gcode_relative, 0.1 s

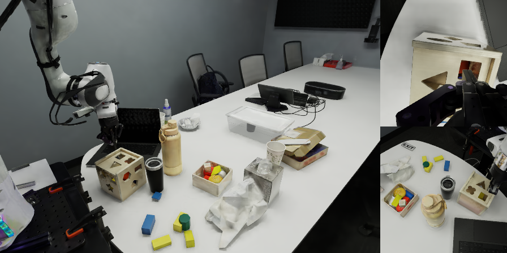R 381 188 187, 0 3 -100, 91 41 2, 0. Camera 116 -632 675, 57 69 -45, 76 -65 -2

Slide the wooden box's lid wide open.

G91 G1 X1.7 Y-0.2 Z-3.1 A0.0 B0.2 C-0.7 S0.0
